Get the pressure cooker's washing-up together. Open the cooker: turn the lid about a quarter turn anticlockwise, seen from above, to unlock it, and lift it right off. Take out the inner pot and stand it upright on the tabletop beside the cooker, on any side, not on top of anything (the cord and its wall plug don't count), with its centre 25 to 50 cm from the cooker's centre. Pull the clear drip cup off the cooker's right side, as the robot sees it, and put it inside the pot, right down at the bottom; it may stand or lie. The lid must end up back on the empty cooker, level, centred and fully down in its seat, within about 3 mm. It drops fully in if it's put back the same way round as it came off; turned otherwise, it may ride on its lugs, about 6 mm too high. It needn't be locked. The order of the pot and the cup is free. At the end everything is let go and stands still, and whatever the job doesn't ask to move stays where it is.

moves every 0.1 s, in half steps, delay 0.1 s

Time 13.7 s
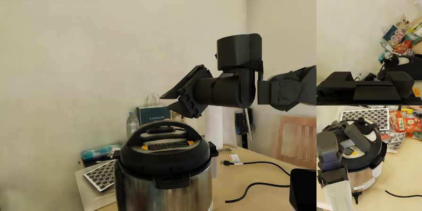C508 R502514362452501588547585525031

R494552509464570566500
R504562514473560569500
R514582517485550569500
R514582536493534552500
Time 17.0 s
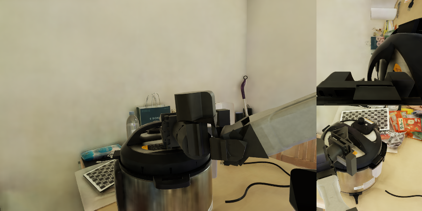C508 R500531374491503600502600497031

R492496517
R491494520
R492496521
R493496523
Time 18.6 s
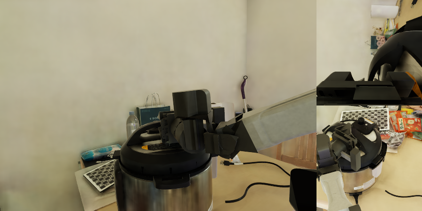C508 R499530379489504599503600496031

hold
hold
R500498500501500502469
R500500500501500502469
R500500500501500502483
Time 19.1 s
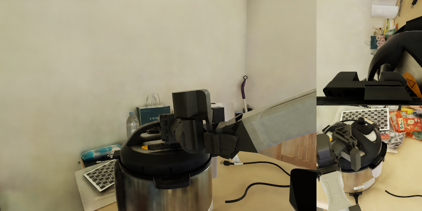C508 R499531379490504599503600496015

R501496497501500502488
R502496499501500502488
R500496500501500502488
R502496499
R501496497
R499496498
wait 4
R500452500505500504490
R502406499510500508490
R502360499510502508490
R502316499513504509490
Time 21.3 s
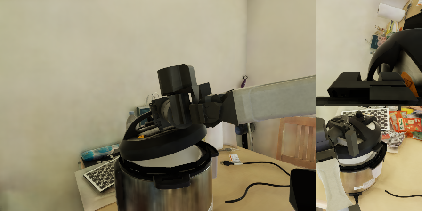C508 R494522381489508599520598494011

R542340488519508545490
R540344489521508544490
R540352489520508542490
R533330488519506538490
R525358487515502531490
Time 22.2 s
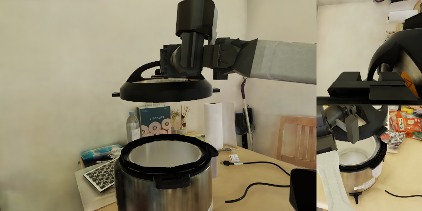C508 R506479379500492600491599508011

R441610512489490479490
R427630516486488471490
R433622510489486476490
R446592504494486487490
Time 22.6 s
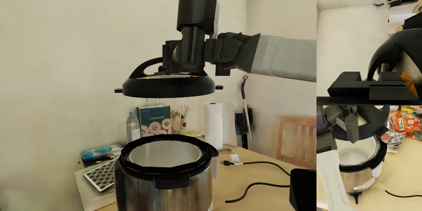C508 R505486380502495600497600505011

R452576500498486494490
R460556497499486498490
R469536492502486503490
R475518490504486507490
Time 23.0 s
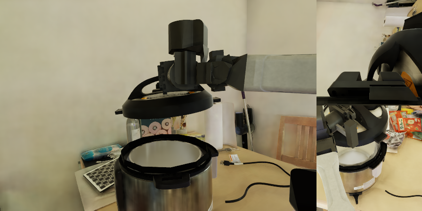C508 R502497382501498600505600501011

R476514489505486508490
R478514488504486507490
R478508488503486505490
R478506488503486505490
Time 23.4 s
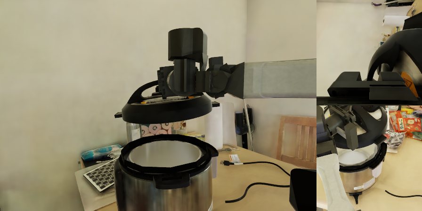C508 R502500382501498600504600502011

R478502488503486505490
R478504488502486503490
R478506488502486503490
R476508489501486502490
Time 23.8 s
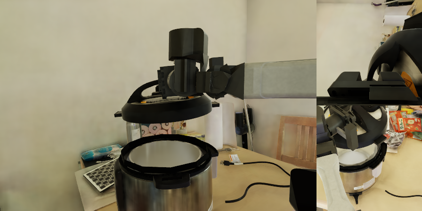C508 R502500382501497600502600503011

R476508489501488502490
R480504491501490502490
R487504494501494502490
R494502499
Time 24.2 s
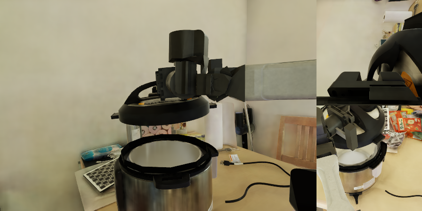C508 R499500380496497600502600503011

hold
R505496504
R508496505
R505498504
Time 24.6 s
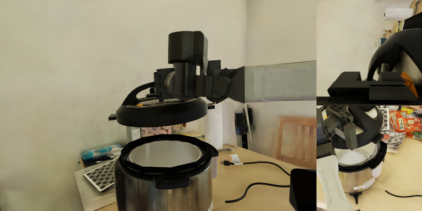C508 R498501380494497600502600503011

R507498503
R505498504
R505498504
R504498502
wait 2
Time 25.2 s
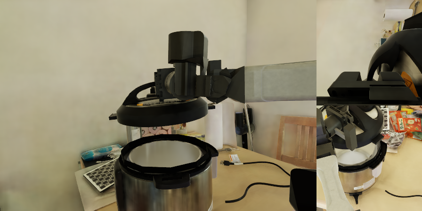C508 R498501380495497600502600503011

hold
hold
R538502526
R574508550
R607514571
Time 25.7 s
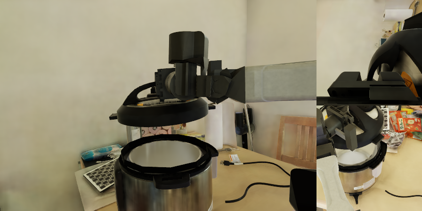C508 R500501380494497600502600503011

R627514587500504500490
R628512589502504503490
R613514577
R594522566503494505490
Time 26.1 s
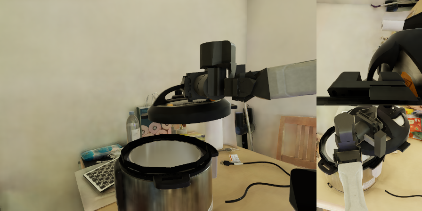C508 R526505398502499600503600501011

R582528562502490503490
R575532559502488503490
R576534560502488503490
R583532563504490502490
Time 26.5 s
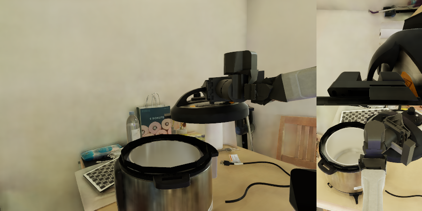C508 R541509407503500600502600500011

R590530566505492504490
R594524566508494505490
R593522564509494506490
R592524567509494506490
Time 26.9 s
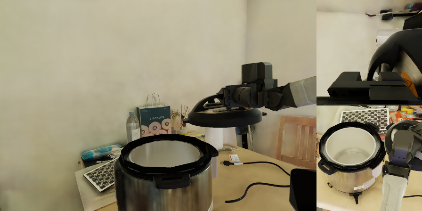C508 R561517420504503600502600497011

R591532572508494505490
R592550581507494503490
R594572592504494502490
R594594599500494500490
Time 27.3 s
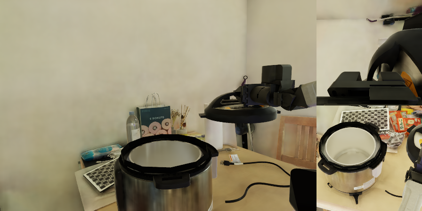C508 R579516429506498600499600502011

R593602602497494499490
R590592597500494500490
R586568590507494500490
R577548579513494501490
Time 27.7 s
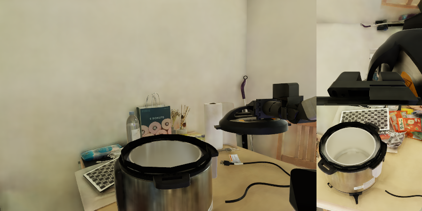C508 R599535443509506599499600494011

R571536574518494503490
R560534564520494502490
R550544556520496502490
R536564546514496500490
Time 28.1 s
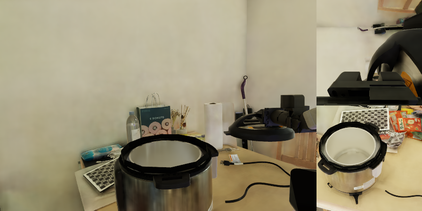C508 R613545453511505599498600495011

R525582539512494500490
R517602530510494501490
R512616526510494501490
R507612519510494501490
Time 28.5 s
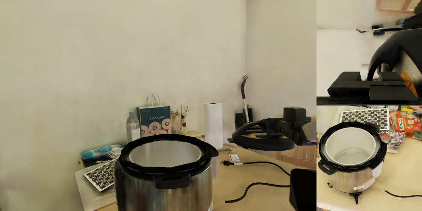C508 R619560458510504599498600496011

R506604513512496500490
R503586508512496500490
R503568505513498499490
R502552503515498498490
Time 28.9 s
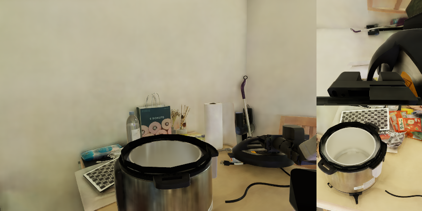C508 R619579459509507599497600493011

R502542503515498498490
R502540503511498498490
R502542503508498497490
R502540503505498497490
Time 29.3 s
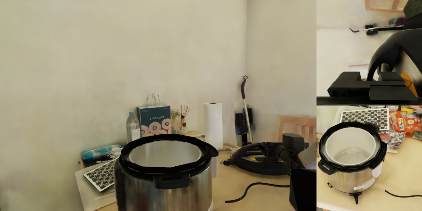C508 R619584459509505599497600495011

R502546503502498496490
R504544502
R503542501
R503542501
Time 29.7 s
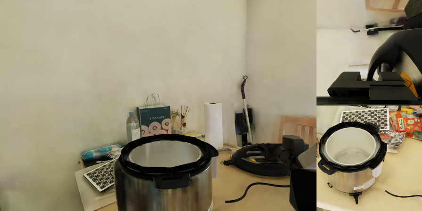C508 R619585459509504599497600496011

R503540501
R503540501
R503540501
R503538501
R502536499493500497490
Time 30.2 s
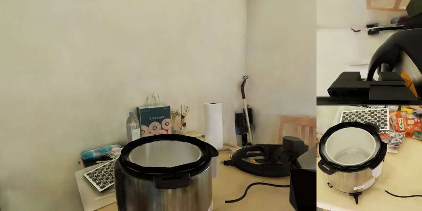C508 R619586459509501600498600499011

R502532499492500498490
R502530499490500499490
R502528499490500499490
R502528499490500499490
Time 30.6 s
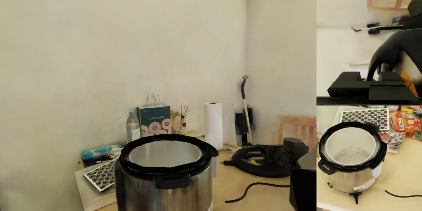C508 R619586459508500600498600500011

R502528499490502499490
R502528499490502499490
R502526499490502499490
R500526500490500499490
R499526498490500499490
R499526498490500499490
R499524498493500500490
R499524498493500500490
R499524498493500500490
R499524498493500500490
R499524498493500500490
R499522498493500500490
R499522498493500500490
R499522498493500500490
R499522498493500500490
R499522498493500500490
R499520498493500500490
R500520500493500500490
R500520500493500500490
R500520500493500500490
R499520498493500500490
R500520500493500500490
R499520498493500500490
R500520500493500500490
R500518500493500500527
R502514499493500500527
R502512499494500499524
R500514496
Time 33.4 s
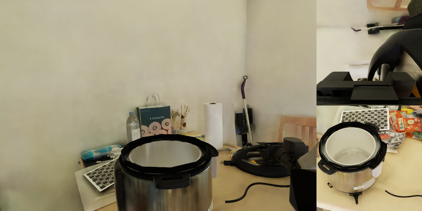C508 R619586460508500600499600500036

R500522493493500500500
R500520493494500502500
R500520493494500502500
R501520494494500502500
R499518479494500502500
R497516466494500502500
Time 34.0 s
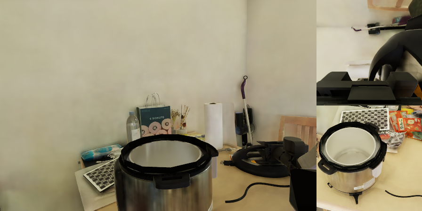C508 R619585460508500600499600500037

R494512442494500502500
R493506429
R492486432494498494482
R494464442492498488483
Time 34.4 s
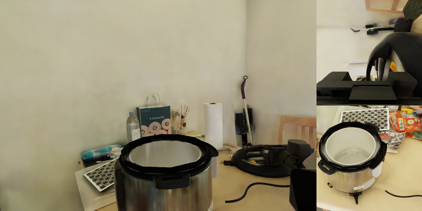C508 R619588451508504600499600496031

R493402459487498475492
R494336473485496465508
R477320475488490448500
R460344466492482436500
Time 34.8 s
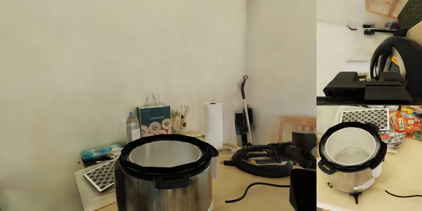C508 R619571444508512599514598487017

R426412448484478427500
R396472434474476422500
R367494414470474420500
R357490399472474418500
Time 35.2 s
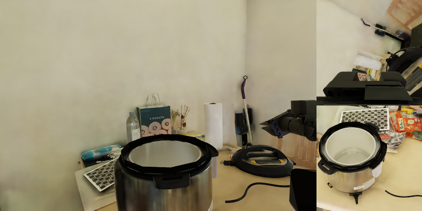C508 R605554436501515599549586487017

R361480394476476418500
R370472393481478418500
R386480400483480418500
R399486408484480415500
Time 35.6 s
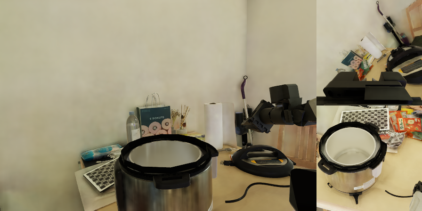C508 R582548422492522597576564491017

R412482421491476418500
R419470426500470422500
R423460428505464426500
R421452429509460428500
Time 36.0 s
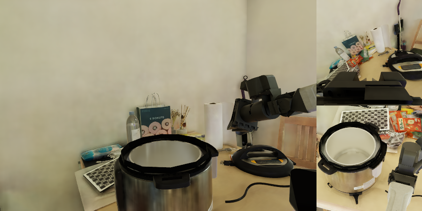C508 R563548409486532594595529505017

R418448434510458430500
R416450435510456430500
R418460438510456430500
R421476444507456429500
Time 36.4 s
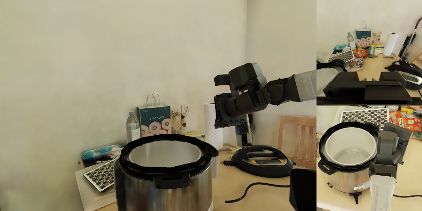C508 R546539396473534590595492532017

R423506454503466441500
R423532461499476451500
R425558472496488464500
R423564480496496479500
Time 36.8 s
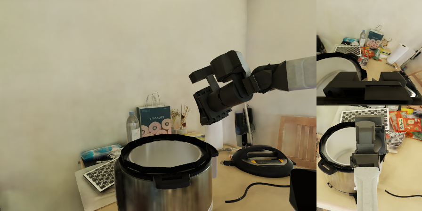C508 R533537390466538586584471545017

R450546492498500489500
R476522499
R496498505
R497488507504504502500
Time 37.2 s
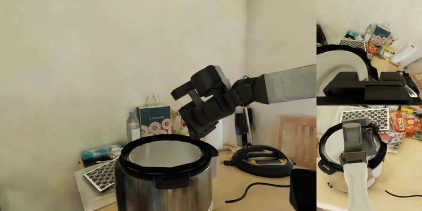C508 R525545387467543584580465549017

R497488507
R494490506
R495500503
R496506500
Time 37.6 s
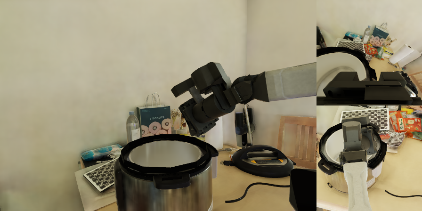C508 R526543387468541586581465547017

R496508500
R497508502
R498504501
hold
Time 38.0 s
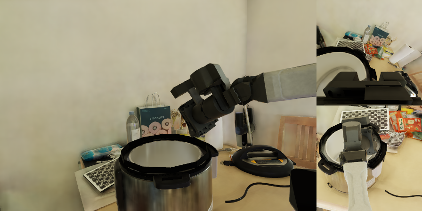C508 R526544388469542585581465547017

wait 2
R495516508498500497500
R493534514495500489500
R493532514495500489500
R496540512490500488500
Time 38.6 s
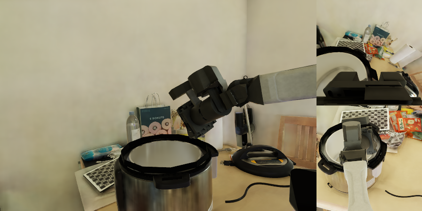C508 R524546389469542585581465547017

R504538507486500485500
R505524504490500488500
R508528502489500490500
R511532498489498490500
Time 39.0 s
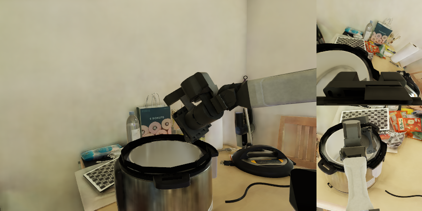C508 R522550391471546584580463548017

R509532499490498492500
R507530500492498495500
R504528500495498496500
R502530499495498496500
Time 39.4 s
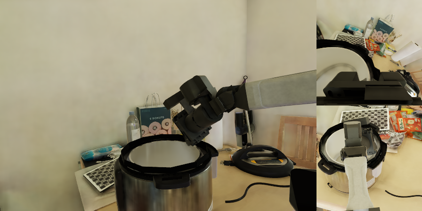C508 R523552391472549583579462549017

R503536498
R503542498495500496500
R503540498495500496500
R503530498
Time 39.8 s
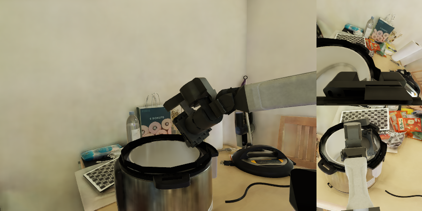C508 R523554391472549582579462549017

R502524499
R503522498
R503522498
R503524498
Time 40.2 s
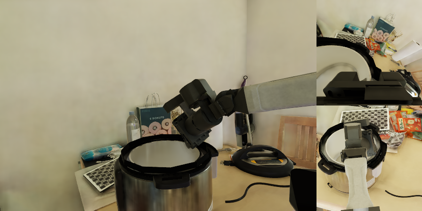C508 R523555391472549582579462549017

R503520498
R503514498
R503514498
R503512498
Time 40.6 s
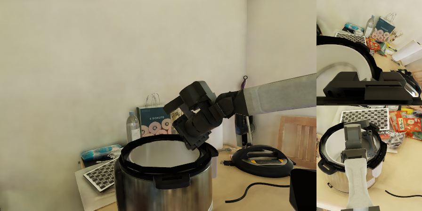C508 R523556391472549582579462549017

R506512498
R505512497
R505512497
R505512497
R505510497
R505510497
R506510498
R506510498
R506510498
R502506499498500497483
R500502500498500497483
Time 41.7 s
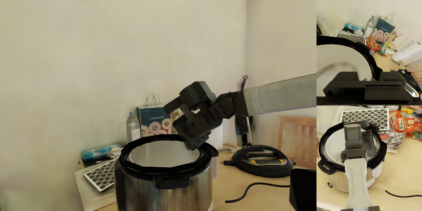C508 R523556391473549583579462548009

R496504498496498498491
R498502497496498498491
R498504497495498496491
R498502497
R498502497
R498502497
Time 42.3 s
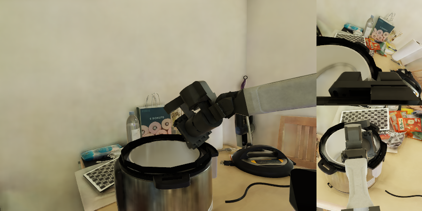C508 R523556391473549583579463548009

R498502497
R498504497
R498504497
hold
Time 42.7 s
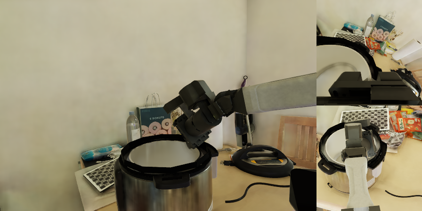C508 R523556391473550582579463549009

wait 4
R500502500498498504491
R500500500495498510491
R498498497491498515491
R498498497490498521491
R497496495487498525491
R497494495485500529492
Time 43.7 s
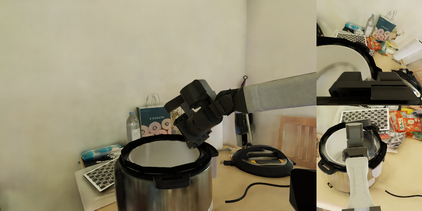C508 R523556391471552581579466550008

R497494495486502530492
R497492495486502530492
R500492496486504530493
R500490496486504530493
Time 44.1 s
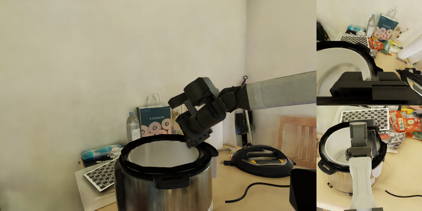C508 R522555391465553577582477552007

R500488496484502531494
R500488496484502531494
R500490496487502525494
R500492496492502517495
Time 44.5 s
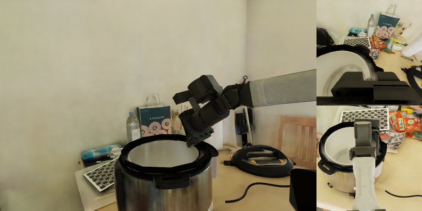C508 R522555391461554574584488553005

R502492496494502513495
R502492496496502512495
R502492496498502511495
R502492496498502508495
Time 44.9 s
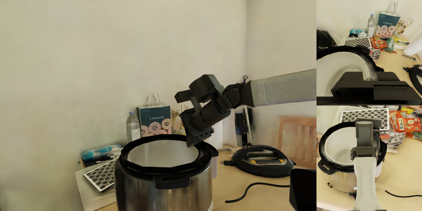C508 R522555391459554574585492553005

R502494496
R503494498
R503496498
R503496498
